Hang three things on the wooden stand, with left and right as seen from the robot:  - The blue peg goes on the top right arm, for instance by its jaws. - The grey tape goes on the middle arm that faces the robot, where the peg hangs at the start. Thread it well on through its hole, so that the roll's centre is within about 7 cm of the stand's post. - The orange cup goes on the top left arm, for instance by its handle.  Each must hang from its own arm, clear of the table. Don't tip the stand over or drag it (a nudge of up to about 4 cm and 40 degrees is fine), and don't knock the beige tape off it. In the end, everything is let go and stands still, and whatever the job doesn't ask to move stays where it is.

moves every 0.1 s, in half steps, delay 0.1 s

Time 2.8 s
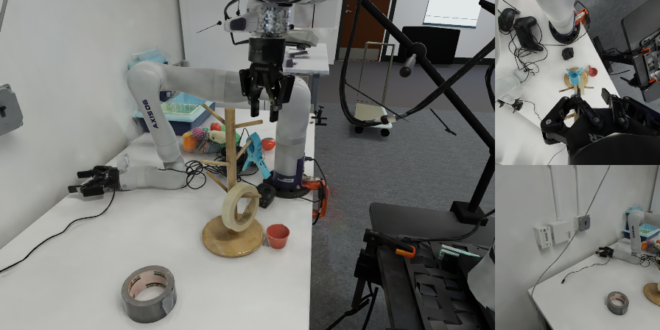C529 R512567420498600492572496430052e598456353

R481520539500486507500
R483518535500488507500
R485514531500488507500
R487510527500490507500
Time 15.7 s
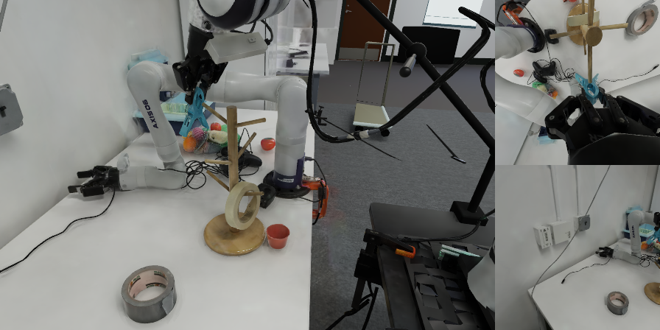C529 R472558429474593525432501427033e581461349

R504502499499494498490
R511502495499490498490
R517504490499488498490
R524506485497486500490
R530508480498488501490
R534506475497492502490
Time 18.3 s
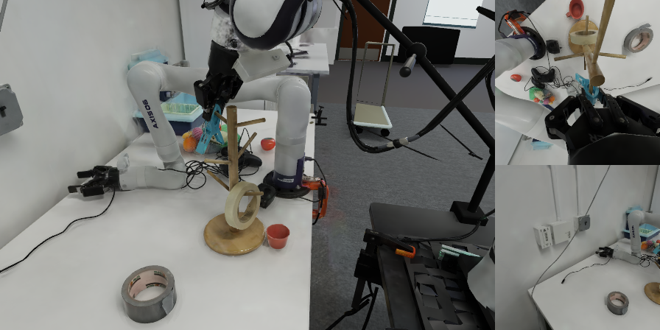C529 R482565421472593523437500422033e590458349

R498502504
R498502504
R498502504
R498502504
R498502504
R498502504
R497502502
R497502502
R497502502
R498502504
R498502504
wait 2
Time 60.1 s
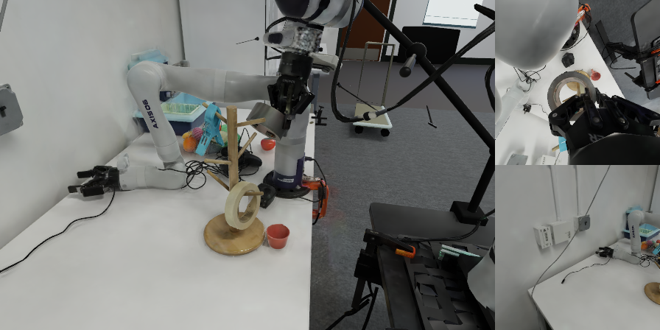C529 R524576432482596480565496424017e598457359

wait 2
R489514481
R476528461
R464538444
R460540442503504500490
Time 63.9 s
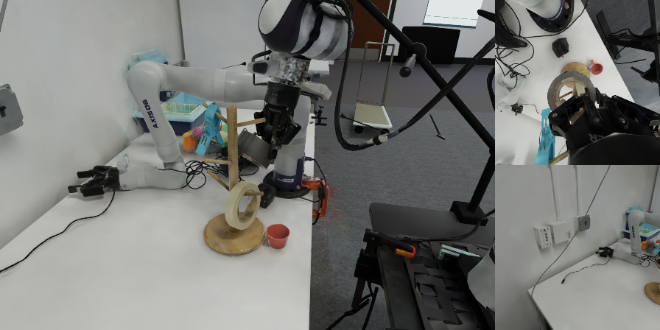C529 R515589417481596481563497423017e593458357

R502500499497498500515
R502500499499498498515
R502502499500498500508
R502504496
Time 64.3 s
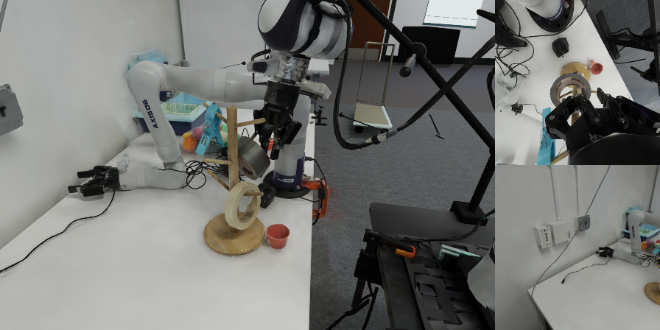C529 R515588417481596481563497423032e593458357

R502504496
R502504496
R503504498
R503502498
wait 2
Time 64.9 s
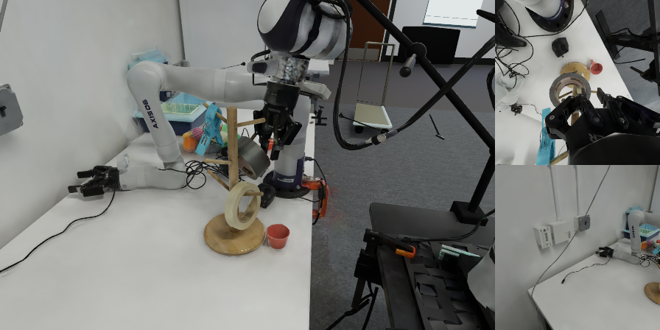C529 R515589417482596480564497423032e593458357

R515478514
R529456529
R545446531505496496500
R559438529511494495500
R565464497523488491500
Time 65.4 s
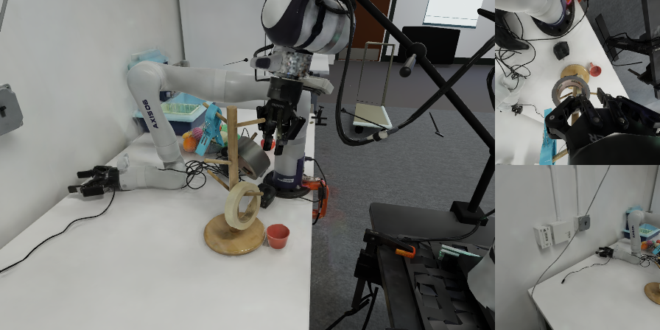C529 R519585421484597482566497425032e596457356

R568494465529484486500
R552506456526490488500
R545520442530490490500
R544526438537486490500
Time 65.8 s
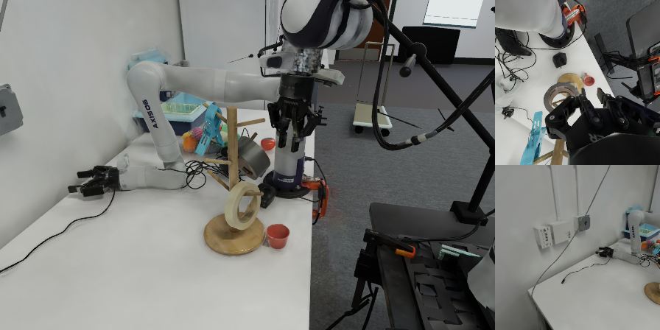C529 R528586417494600492573499432032e603455353

R533518451530490493500
R528522440526488495500
R525526437525486494500
R524528438524484495500
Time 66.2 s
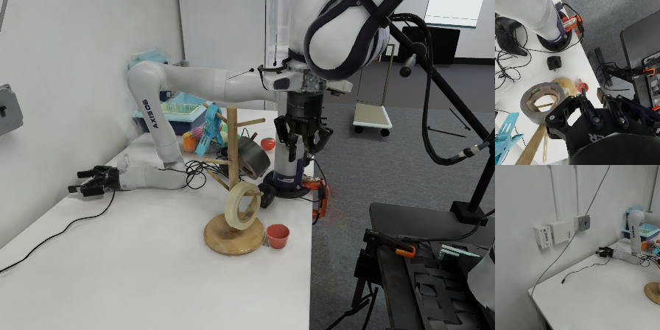C529 R534591410502600506580502439032e606454350

R519534429522482493500
R517538425524480492500
R514538428522482493500
R511542427524480492500
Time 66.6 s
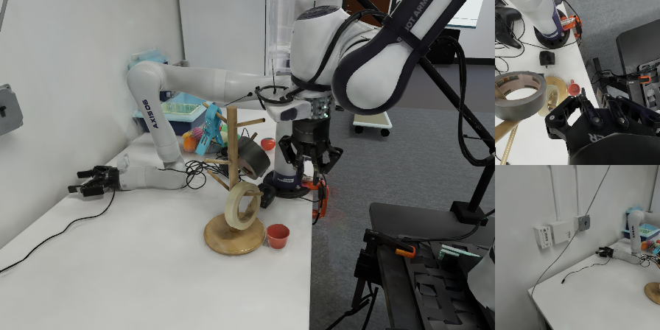C529 R538598400509598518587501451032e606454348

R507548428524478492500
R502546439521482495500
R485556449522480493500
R468566459528476491500
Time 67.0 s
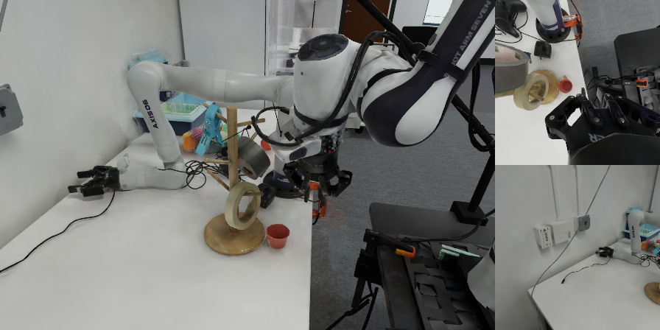C529 R540605391513594531593500463032e601455348

R444570481531474492500
R427570499531476495500
R419564515529482496500
R424556521525486497500
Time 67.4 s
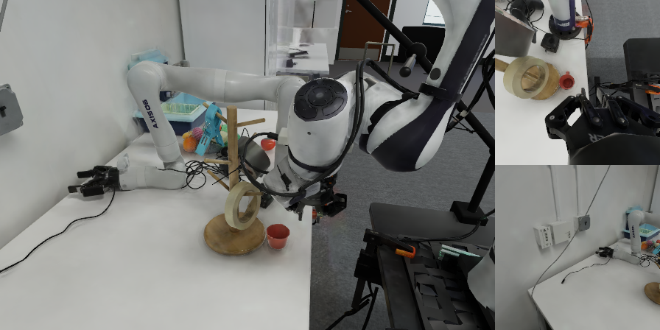C529 R534614389512588547597499477032e589458350

R433546520520490497500
R440536517517492500500
R451528514514492502500
R458522511512494503500
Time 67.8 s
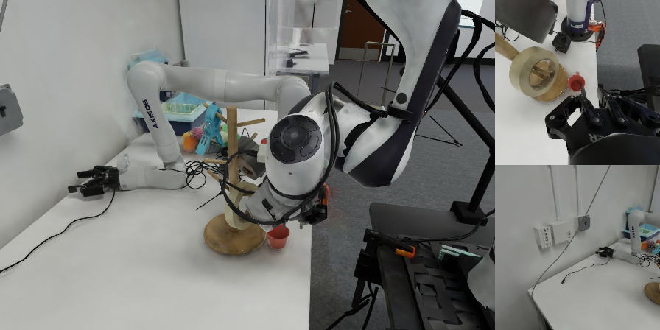C529 R527619392511583554599498483032e577464352

R466516508511496505500
R469514505511496505500
R471512504511496505500
R472512503511498505500
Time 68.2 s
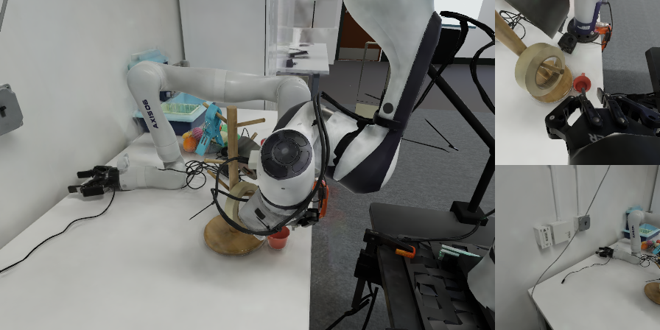C529 R524622394510581558599497487032e573467353

R475510503509498506500
R478508501506500505500
R483504500506500505500
R487502499505500506500
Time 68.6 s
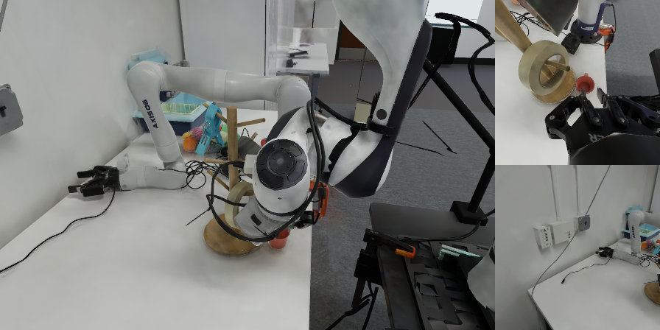C529 R522623394510580560599497488032e571468353

R489500498505500506500
R490500497505502506500
R490500497505502506500
R492500499
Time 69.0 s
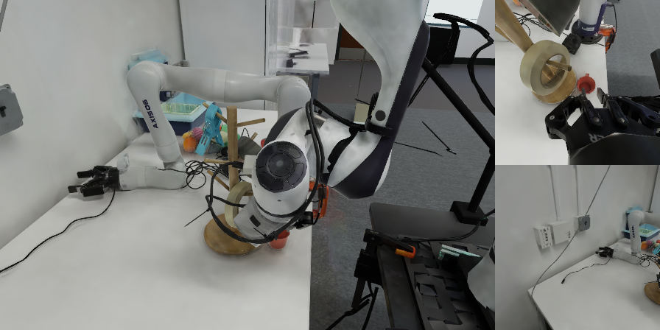C529 R521623394509579560599498488032e570469353

R494500499
hold
hold
hold
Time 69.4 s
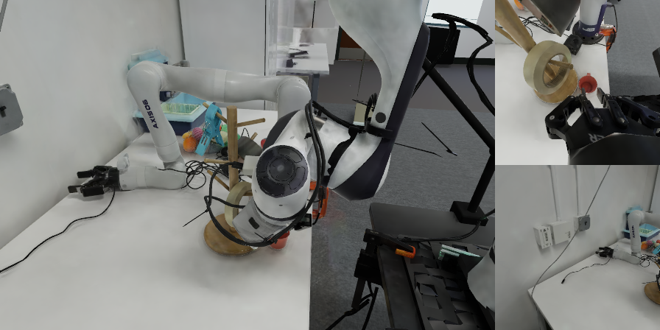C529 R520623394508579561599500487032e570469352

hold
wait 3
R500500500499500498540
R500500500499500498540
R500500500499500498540
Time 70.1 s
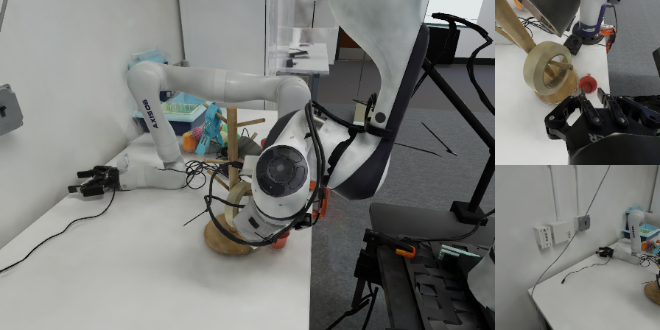C529 R520623394508578562599500487043e570469352

R502500499499500498534
R502500499499500498525
R502500499499500498517
R502500499499500498508
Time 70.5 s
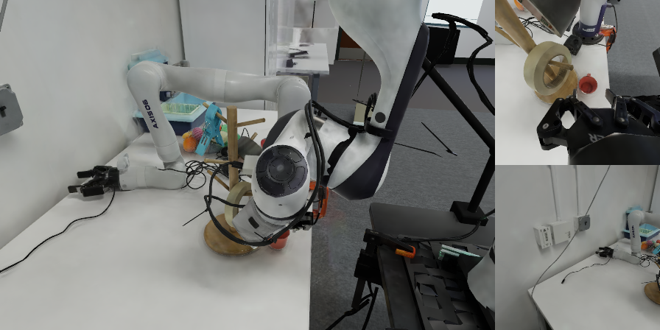C529 R520623394508578562599500487077e570469352

hold
hold
hold
hold
hold
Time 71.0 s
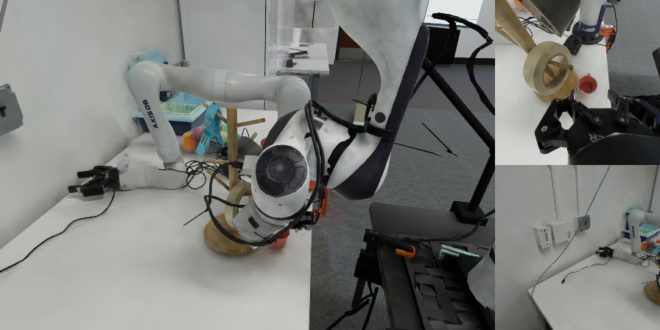C529 R521623394508579561599500487077e570469352

hold
hold
R501518514
R503536530
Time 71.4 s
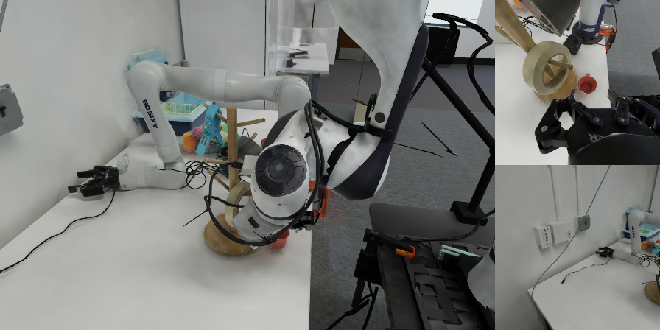C529 R521623394508579561599499487077e569469352

R501534529
R502542536
R499544533
R497544530498498507500
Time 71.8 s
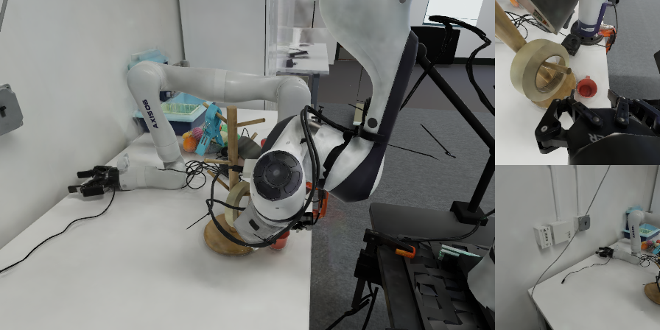C529 R522627399511578562599497487077e566472354

R495536521498498507500
R495534516498500507500
R493530515498500507500
R492526513499500508500
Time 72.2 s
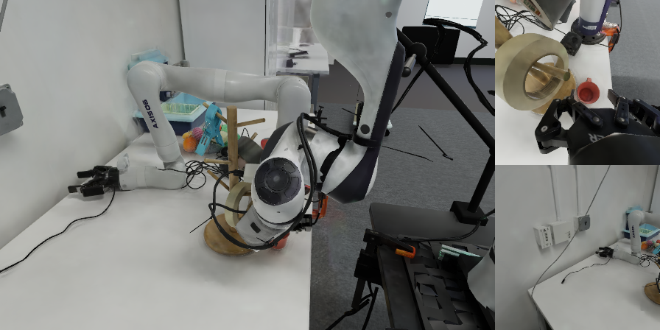C529 R522632402510578562599496488077e563475356

R495526514497500510500
R497526512497500510500
R498526514496500508500
R497524512498502507500
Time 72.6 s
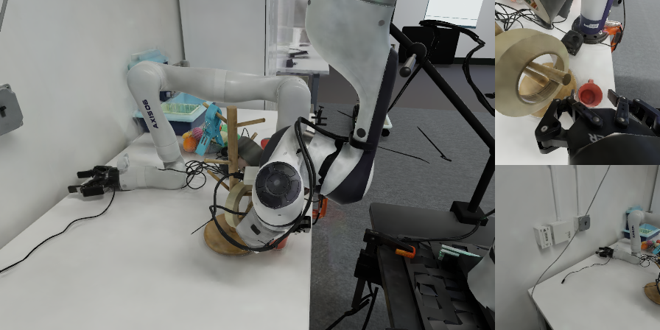C529 R522634404509578562599497489077e562477358

R496520508498502507500
R495516504498500507500
R496512501498500507500
R497510500496500508500
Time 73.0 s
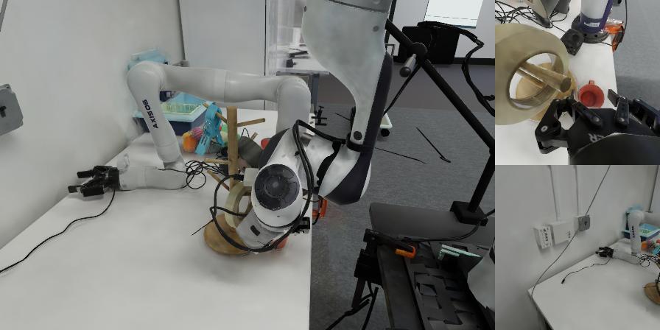C529 R522636405510578562599496489077e561478358

R497508500496502508500
R497508500498502507500
R500506500498502507500
R500504500
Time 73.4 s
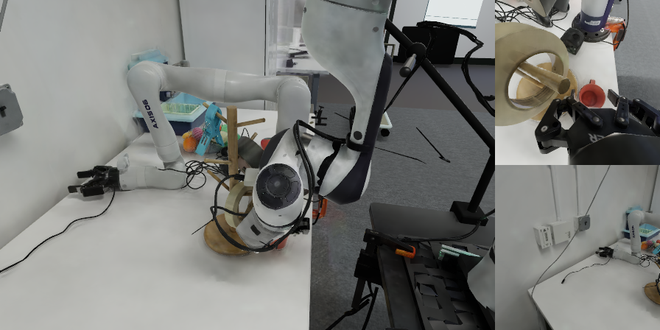C529 R522636405508579561599499488077e560479359

hold
hold
hold
hold
